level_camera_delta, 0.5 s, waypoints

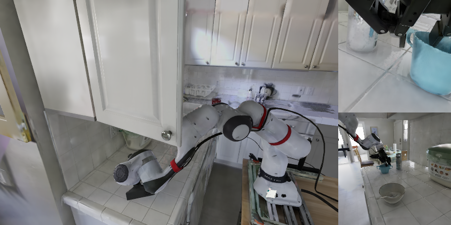R -125 700 769, 18 69 70, 97 -24 -1, 41. Camera 956, 0 37 93, 100 0 0

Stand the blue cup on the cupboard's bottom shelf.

R497505503501499503501
